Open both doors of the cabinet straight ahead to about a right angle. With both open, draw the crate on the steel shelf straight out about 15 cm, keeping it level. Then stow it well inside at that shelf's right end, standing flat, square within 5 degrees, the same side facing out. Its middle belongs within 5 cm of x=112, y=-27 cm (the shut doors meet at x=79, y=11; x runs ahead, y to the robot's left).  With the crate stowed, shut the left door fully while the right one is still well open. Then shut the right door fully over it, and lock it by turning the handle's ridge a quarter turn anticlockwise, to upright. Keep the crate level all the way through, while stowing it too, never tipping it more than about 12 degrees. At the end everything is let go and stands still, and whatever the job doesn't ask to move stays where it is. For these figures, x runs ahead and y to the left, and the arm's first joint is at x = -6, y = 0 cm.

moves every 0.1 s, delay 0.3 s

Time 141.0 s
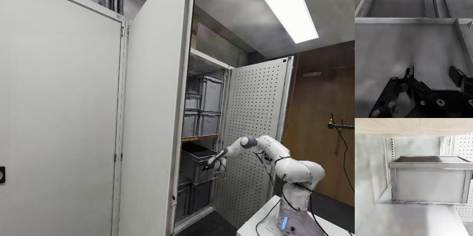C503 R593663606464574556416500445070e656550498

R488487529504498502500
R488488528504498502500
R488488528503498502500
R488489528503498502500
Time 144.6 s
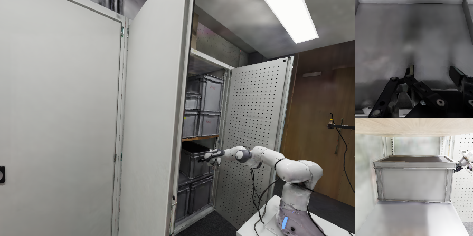C503 R585651637457564564417500444070e649579495

hold
R502501495498500498500
R505501491496500497500
R510502485493500495500
R515503478490500493500
R522499468491500493500
R529497460492501495500
R536489443493501495500
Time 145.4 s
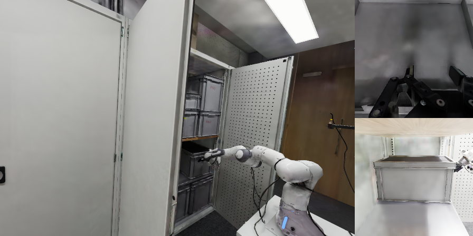C503 R584650636458565563417501444070e649576496

R541483427494500496500
R527481407493496493495
R512493384489491490495
R492503364488485486489
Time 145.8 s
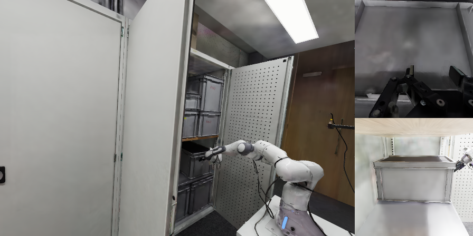C503 R587644633459566563417502444070e652561498

R481506353487482483493
R479505352488481481488
R485497362491482481494
R492483380494484481487
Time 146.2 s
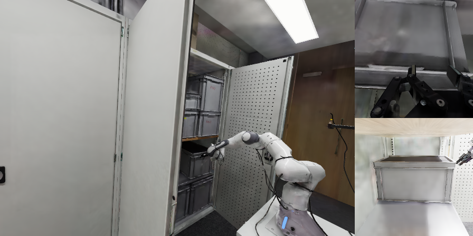C503 R583631617456568559421503438060e656538495

R496473393495485482492
R497470399495486482487
R495469402495487483494
R494469404495487483489
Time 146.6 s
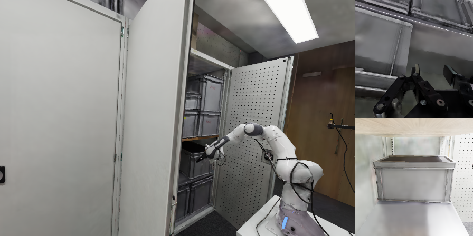C503 R565629582454577544438508422048e650519484

R493470406496487484494
R492470409496487484487
R492470411496487485492
R492471413497488485488
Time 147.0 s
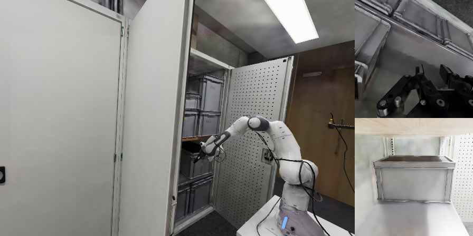C503 R552619554458585533456513411035e643504468

R491471415497488486494
R492472415499488487490
R492473416500488488494
R494474415502488489492
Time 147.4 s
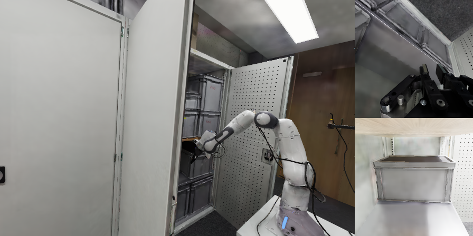C503 R539609527464590523475515404021e641496453

R494475414504488490495
R496476413506489491493
R497476413507489493500
R500477414509489494495
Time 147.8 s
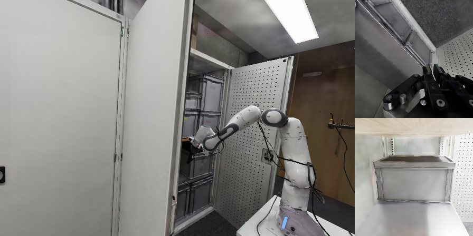C503 R528600500470593519494518402011e642491442

R502478415510489495500
R506479415513490497500
R508480415514490498500
R511482414516490500500
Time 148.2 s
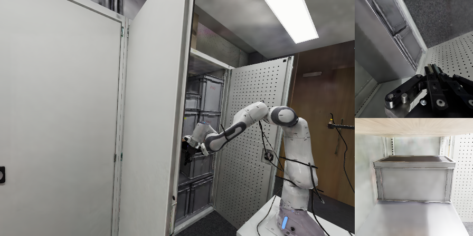C503 R519591472472593522511526404004e644488432

R514483415518490501500
R516484416520490503490
R517484417521490504498
R517485417521489504498
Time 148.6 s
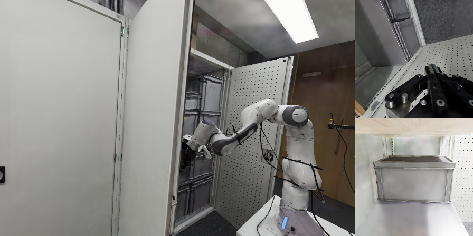C503 R514583443467589532525541412003e646486424

R515484418521489505500
R512484419522489505500
R508484419522489505500
R504486417521489505500
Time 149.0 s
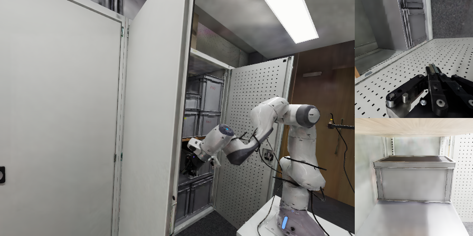C503 R514576413457578545535560428000e648485417

R500490415520489504500
R492493415519490505500
R484495416518490507500
R470499420515491510500
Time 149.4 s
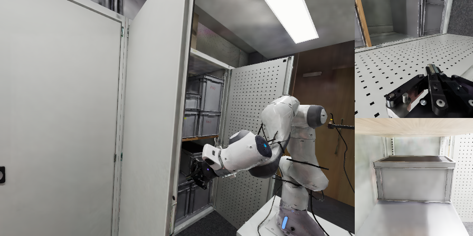C503 R516567384444562555538578450000e647486410

R459502425512491513500
R450505436508493514500
R445507445506494515500
R447510468504497513500
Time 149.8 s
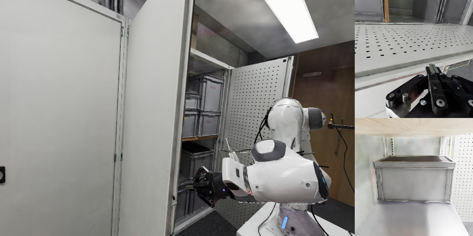C503 R511559357430543556532590471000e636493403

R451511487504499510500
R459513513503501506500
R466512531502503503500
R473513542501504500500
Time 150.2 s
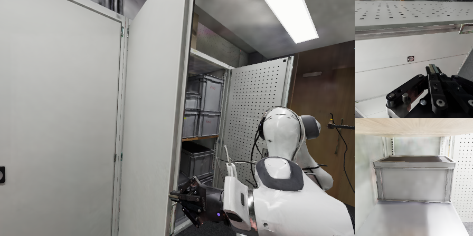C503 R496555341419526552518596479000e624503395

R478514547501503498500
R483515540500501497500
R488516532500500497500
R495516519500499497500
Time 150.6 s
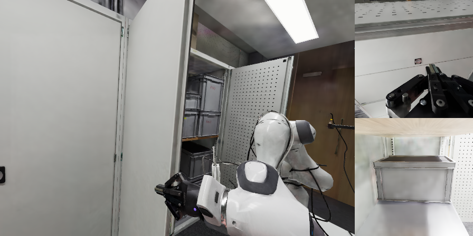C503 R486554349420520556510597480000e619508394

R500515509500498497500
R503515502500497497500
R504515501500497496500
R504514501501497496500
